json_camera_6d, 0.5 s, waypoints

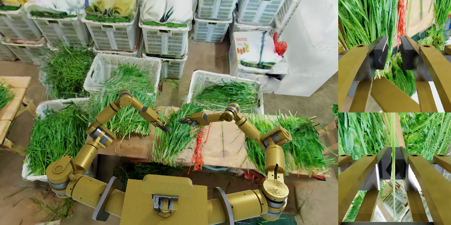R 84 60 1388, -63 11 77, -63 -65 -43, 4. L -17 113 1330, 62 57 53, 71 -12 -69, 19. Camera 1420, 3 -50 -86
{"right": {"position": [0.084, 0.060, 1.388], "rotation": [-0.452, 0.753, -0.478, -0.627, -0.650, -0.430], "gripper": 0.004}, "left": {"position": [-0.017, 0.113, 1.330], "rotation": [0.333, -0.809, 0.484, 0.709, -0.124, -0.695], "gripper": 0.019}}

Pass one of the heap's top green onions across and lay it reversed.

{"right": {"position": [0.207, 0.050, 1.398], "rotation": [-0.952, 0.250, -0.179, -0.258, -0.966, 0.026], "gripper": 0.000}, "left": {"position": [-0.102, 0.076, 1.343], "rotation": [0.287, -0.821, 0.494, 0.871, 0.009, -0.492], "gripper": 0.019}}
